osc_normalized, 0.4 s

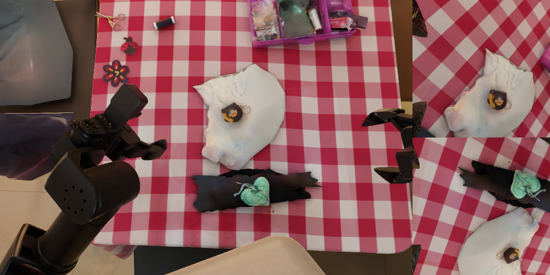R 326 -340 186, 16 39 -91, 93 23 27, 92. L 411 123 148, 33 -43 -84, -78 -62 1, 81. Camera 189 16 995, 22 -1 -98, -7 -100 0

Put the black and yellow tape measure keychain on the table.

[0.063, 0.133, -0.049, -0.218, 0.029, 0.392, -1.00, 0.169, -0.561, -0.188, 0.171, 0.101, -0.154, -0.57]
